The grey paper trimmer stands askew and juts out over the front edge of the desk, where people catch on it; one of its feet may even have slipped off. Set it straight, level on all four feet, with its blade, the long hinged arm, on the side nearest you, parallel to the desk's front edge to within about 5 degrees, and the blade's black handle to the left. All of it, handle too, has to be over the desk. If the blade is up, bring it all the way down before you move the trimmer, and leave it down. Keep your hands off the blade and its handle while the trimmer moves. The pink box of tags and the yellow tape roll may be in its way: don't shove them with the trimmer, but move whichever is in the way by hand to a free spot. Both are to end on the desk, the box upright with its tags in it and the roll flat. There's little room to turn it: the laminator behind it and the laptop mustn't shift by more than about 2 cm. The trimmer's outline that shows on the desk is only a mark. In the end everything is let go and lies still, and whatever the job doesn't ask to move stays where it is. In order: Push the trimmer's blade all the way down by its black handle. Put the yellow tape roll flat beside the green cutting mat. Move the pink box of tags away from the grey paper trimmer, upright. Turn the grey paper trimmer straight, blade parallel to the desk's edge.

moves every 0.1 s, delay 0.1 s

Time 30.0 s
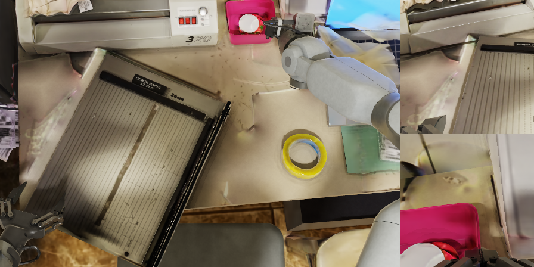C575 R545811413486571569599514505004e590697300 L416778296521558579596501474089e417735151

R500500500500500500515
R500500500500500500505
hold
hold
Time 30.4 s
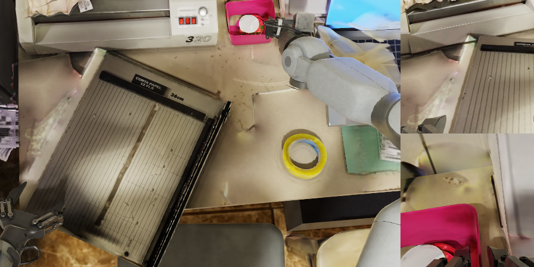C575 R545811413486571569599514505020e591697300 L416778296521558579596501474089e417735151

hold
R501493494 L501502497501497496463
R502487489 L502504493501494491463
R505476481 L504509487501490484473e521488486
R508470476 L505512483502487480491e524482483
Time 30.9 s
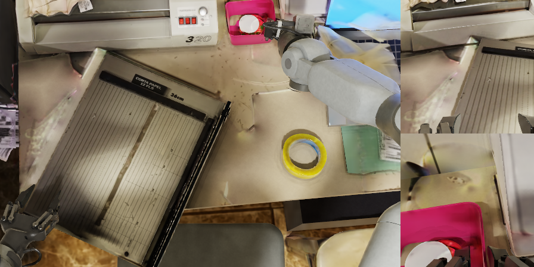C575 R545808410486571569599515505020e593694298 L416778294521554581598492479057e423735149

R497472469501494499500 L505517478501485478500
R486477464501488499500 L506516478502485477500
R473489458501482498500 L506515479503485476500e529482487
R466495458502479498500 L506517479502484476500e520478488
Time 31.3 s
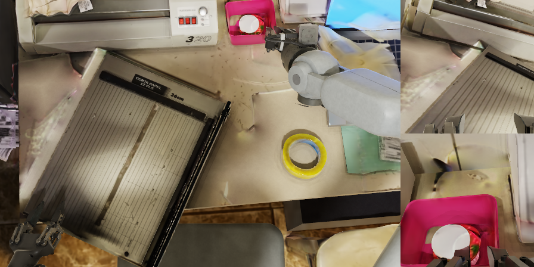C575 R540798397479570568598513517020e602686293 L419783287520544588592462498052e437730143

R462499457501478498506 L506522477501484476500
R463499457501478498506 L507521478502484475500
R463498458502477497506 L506522478502485475500e515486494
R463500457501477497500 L506523478502485476500e502483493
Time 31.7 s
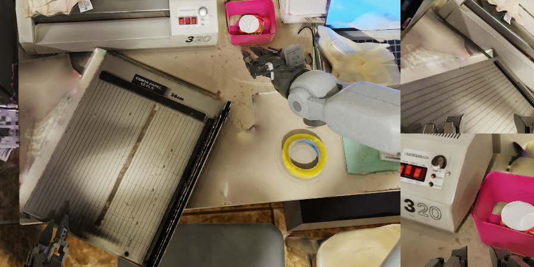C575 R524797381460569560587509548025e604681291 L421789279513534593572432515052e447725140

R462499458501478497500 L508528476501485477500
R460499458502477497500 L508527477501485476500
R459499457502477498505 L508528478502485475500e496493497
R460499458501477498505 L507528478502485476500e492496498
